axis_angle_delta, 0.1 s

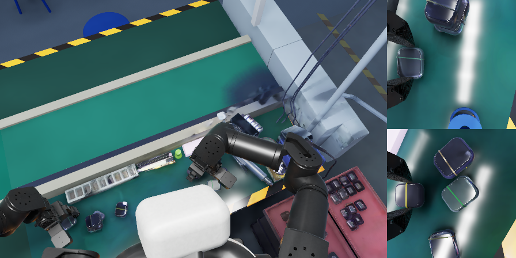R 389 -47 23, 11 13 -99, -77 64 0, 44. L 223 438 21, -1 -1 -100, -57 82 0, 51. Camera 25 -20 1227, 42 -2 -91, -5 -100 0

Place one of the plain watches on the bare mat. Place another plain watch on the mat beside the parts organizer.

right position: 0.0 0.0 -0.1; rotation: 0.27 -0.96 -0.10 0.1; gripper: 3.1
left position: 0.0 0.1 -0.1; rotation: 0.83 0.53 -0.20 0.1; gripper: 4.0
